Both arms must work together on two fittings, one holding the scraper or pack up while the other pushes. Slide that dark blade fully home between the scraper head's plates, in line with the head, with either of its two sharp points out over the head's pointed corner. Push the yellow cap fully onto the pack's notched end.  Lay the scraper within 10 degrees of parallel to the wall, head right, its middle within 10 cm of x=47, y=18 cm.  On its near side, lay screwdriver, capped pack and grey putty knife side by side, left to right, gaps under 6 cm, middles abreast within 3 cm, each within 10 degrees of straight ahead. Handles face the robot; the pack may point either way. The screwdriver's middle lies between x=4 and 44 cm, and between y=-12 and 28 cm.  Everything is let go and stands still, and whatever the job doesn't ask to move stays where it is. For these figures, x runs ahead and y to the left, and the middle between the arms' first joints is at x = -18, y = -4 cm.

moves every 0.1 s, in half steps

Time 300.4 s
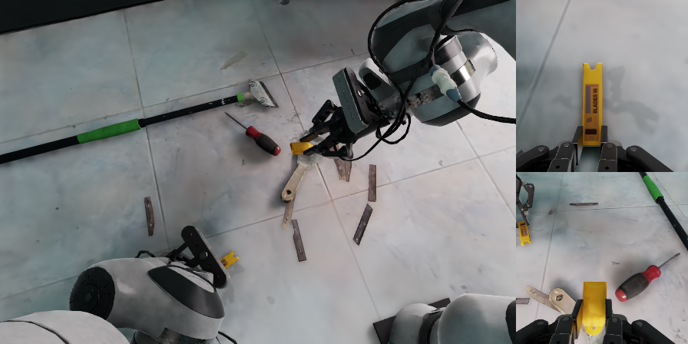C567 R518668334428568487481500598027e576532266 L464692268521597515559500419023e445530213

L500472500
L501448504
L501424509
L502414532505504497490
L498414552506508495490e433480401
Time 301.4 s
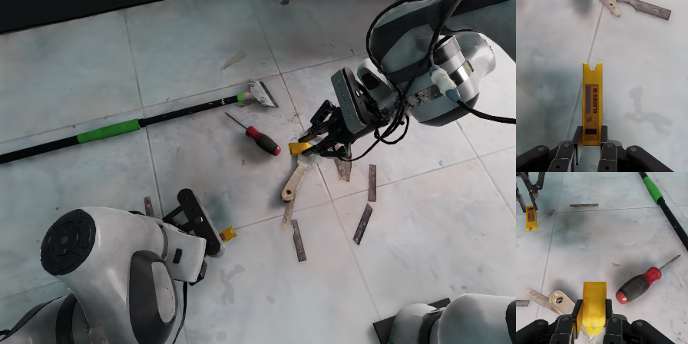C567 R517668334428568486481500598027e576532266 L464677281522597513550501413023e434527200

R482506492 L501480582498514499490
R474510488 L495484595498514499490
R469514486 L491486602497516501490
R475516486 L489492589497514501490
R472518483 L486490598497514501490
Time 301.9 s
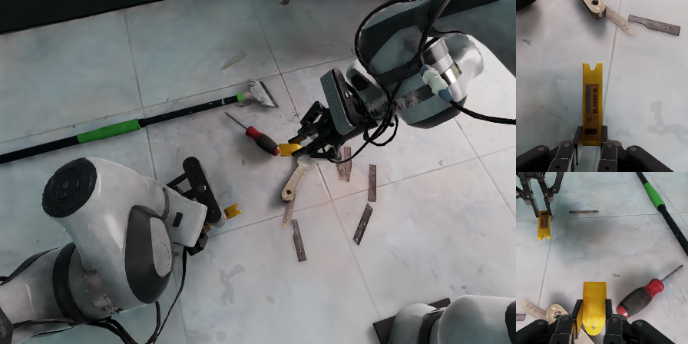C567 R511667332427567486481499598027e575532266 L465673293524596512543500410023e435528205

R471520480 L484488604497518501490
R478520483 L484490589497516503490
R474522481 L484488598497516503490
R472524481501498496490 L483488600499516504490
R478522483 L483490587499514502490
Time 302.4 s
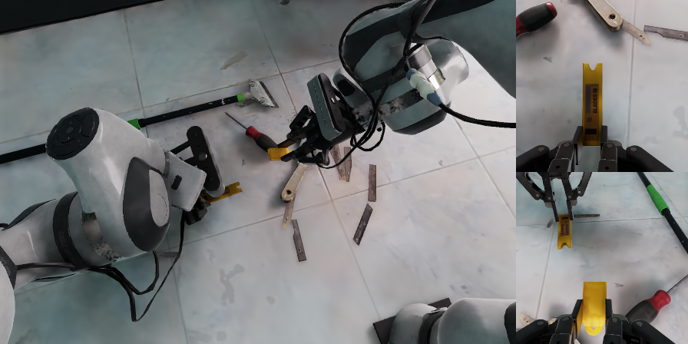C567 R505667330427567486480499598027e573532265 L465670306525596510535500406023e436529213

R472524481 L482492583499514502490
R468526482 L481494574497514503490
R464526480 L481496559497510503490
R464526480 L482498545497506503490
R474524483 L481502534
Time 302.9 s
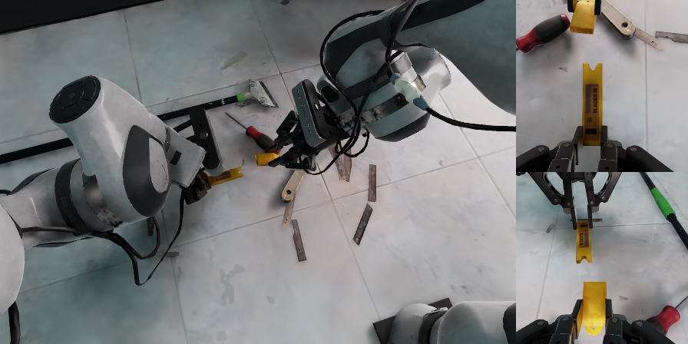C567 R498668327427567486480499598027e571532266 L465668314526596508530500405023e437531218

R479522487 L480502525
R484520491 L480502523
R484520491 L480500523
R483520493 L483500522
R489520494 L489502515
